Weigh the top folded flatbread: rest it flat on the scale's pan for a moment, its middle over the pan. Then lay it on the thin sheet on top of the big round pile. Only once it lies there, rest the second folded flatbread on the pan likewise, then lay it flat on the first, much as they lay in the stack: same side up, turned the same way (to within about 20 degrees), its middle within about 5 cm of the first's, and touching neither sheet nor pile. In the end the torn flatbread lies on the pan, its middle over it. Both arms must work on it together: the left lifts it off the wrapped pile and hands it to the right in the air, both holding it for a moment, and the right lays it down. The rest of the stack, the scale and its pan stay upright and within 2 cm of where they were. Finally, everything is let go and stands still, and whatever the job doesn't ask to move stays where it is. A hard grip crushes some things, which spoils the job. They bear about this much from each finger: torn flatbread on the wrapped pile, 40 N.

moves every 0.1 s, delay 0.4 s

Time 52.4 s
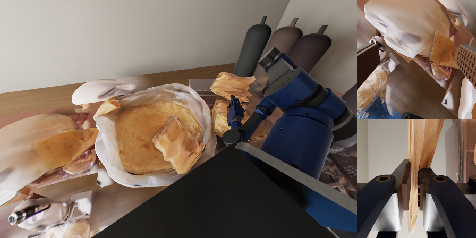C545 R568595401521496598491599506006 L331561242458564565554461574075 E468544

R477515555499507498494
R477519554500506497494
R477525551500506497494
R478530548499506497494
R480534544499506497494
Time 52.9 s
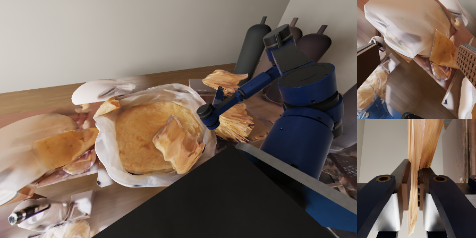C545 R559600431535500594494600502006 L331561242458564565554461574075 E468544

R482537541499507498494
R485538531499506499494
R489537521499504499494
R495532510
R498525502
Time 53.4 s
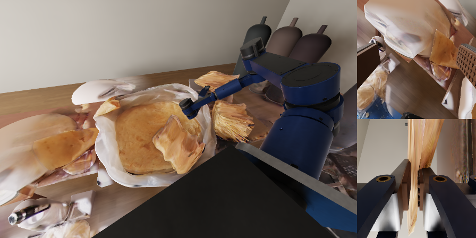C545 R549617457546499589500600501006 L331561242458564565554461574075 E468544

R500513500
R499503500
hold
hold
hold
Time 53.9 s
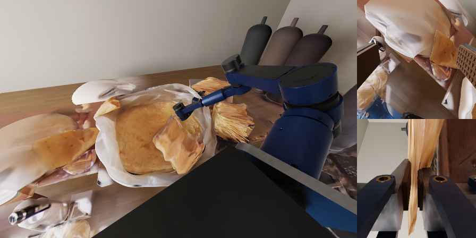C545 R546632462549501587501600499006 L331561242458564565554461574075 E468544

hold
R500501500
R500502500
R500502500
R501502500
R500503500
R500502500
R500502500
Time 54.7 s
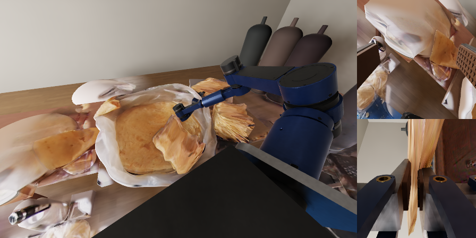C545 R546632462550500587500600499006 L331561242458564565554461574075 E468544

R500502500
R500502500
R500502500
R500502500
R500502500
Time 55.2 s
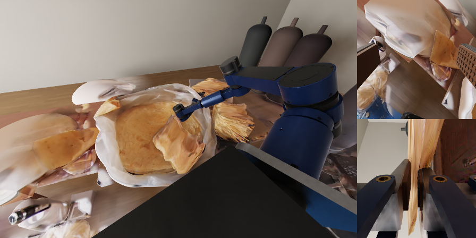C545 R546633462550500587500600500006 L331561242458564565554461574075 E468544

R500502500
R500503500
R500503500
R500502499
R500500500
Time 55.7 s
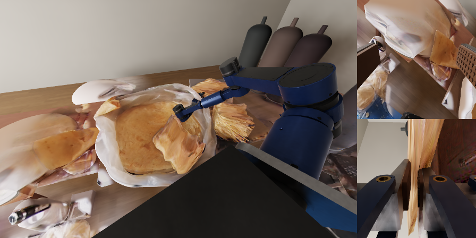C545 R546633462550500587500600500006 L331561242458564565554461574075 E468544

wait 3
R500499500500500500515
R500497500500500500515
R500498500500500500513
hold
hold
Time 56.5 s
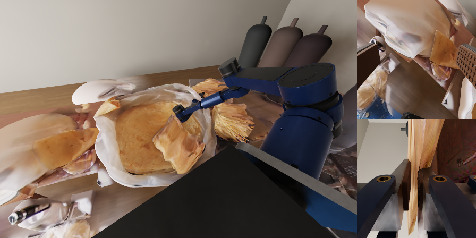C545 R546634462550500587500600500007 L331561242458564565554461574075 E468544

hold
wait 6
R500500499500500500480
R500500499500500500480
R499500500500500500489
R500500500500500500494
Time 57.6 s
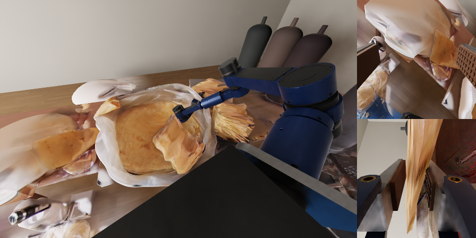C545 R545634462549500587500600500019 L331561242458564565554461574075 E468544

R500500500500500500494
R500500500500500500494
R500495500
R500490500
R498482498
R497475495
R488479478502491501494
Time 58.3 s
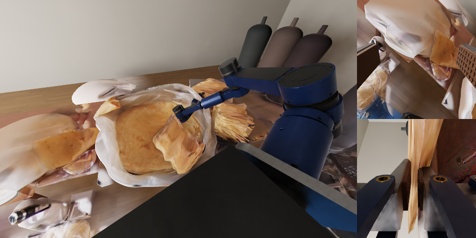C545 R545633462549500587500600500006 L331561242458564565554461574075 E468544

R480485461505483501494
R479490452504480501494
R478491449502479502494
R478493448501479503494
R477497448499479503494
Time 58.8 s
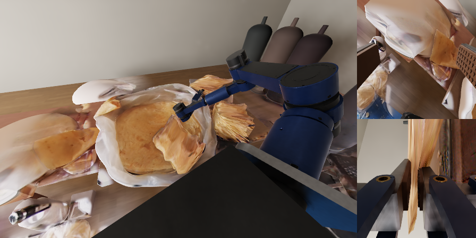C545 R540623452538497593500600503006 L331561242458564565554461574075 E468544

R476502448498478501494
R476504449498478500494
R480507447498479500494
R483508445498480500494
R489508443498481499494
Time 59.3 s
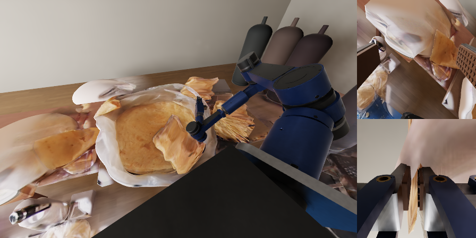C545 R526620425498497600494600503006 L331561242458564565554461574075 E468544

R494507443499482499494
R500505442500483499494
R504504441500484499494
R508502442500485499494
R509500442501486499494
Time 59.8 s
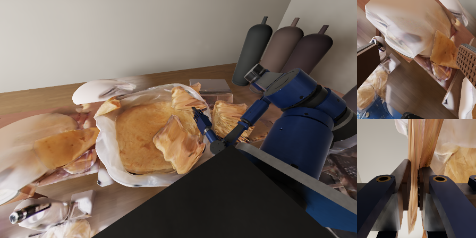C545 R517623395461499592494600499006 L331561242458564565554461574075 E468544

R509500442501486499494
R509501442500486500494
R510505442500487499494
R509508442500487499494
R508519446500486498494
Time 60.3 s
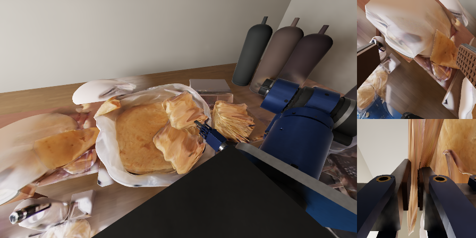C545 R519622364436498577495600499006 L331561242458564565554461574075 E468544

R509531451500486497494
R507535466500490498494
R504536479500494498494
R501529490
R500522496
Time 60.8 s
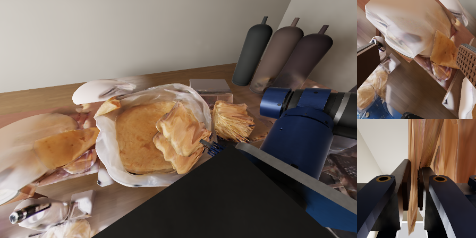C545 R523630335418499557499600499006 L331561242458564565554461574075 E468544

R499511499
R499502500
hold
hold
R500501500
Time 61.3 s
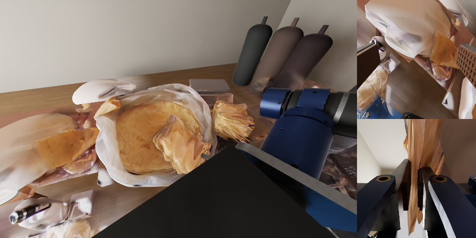C545 R525644329415501553501600499006 L331561242458564565554461574075 E468544

R500502500
hold
hold
hold
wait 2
R501498499
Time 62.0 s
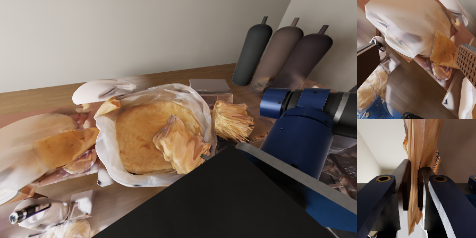C545 R525644329415501553501600499006 L331561242458564565554461574075 E468544

R503496498
R504498498
R504500498
R502500499
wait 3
R500501500
R500502500
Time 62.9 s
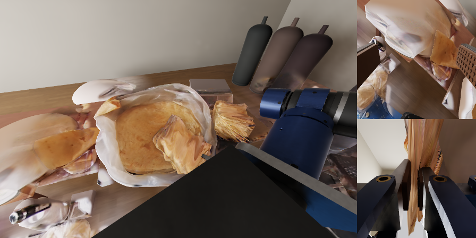C545 R526644328415501553500600499006 L331561242458564565554461574075 E468544

hold
R500502499
R500503500
R500502500
R500502500
R500502500
R500502500
R500502500
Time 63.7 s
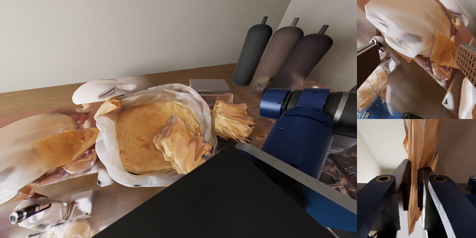C545 R526645328415501553501600499006 L331561242458564565554461574075 E468544

R500502500
R500502500
R500500500
R500500500
hold
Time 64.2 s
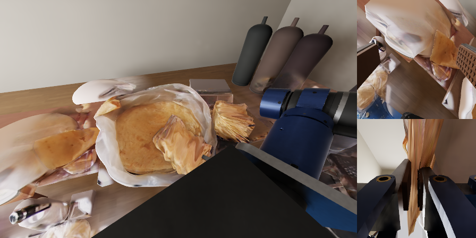C545 R526645328415501553501600499006 L331561242458564565554461574075 E468544

hold
R500499500500500500518 L502500507499501502500
R500498500500500500518 L504499515497502504500
R500499500500500500516 L510504524494504504500
L515507532493506504500
R504500497 L516511541491507505500
R509500495 L514512548491507506500
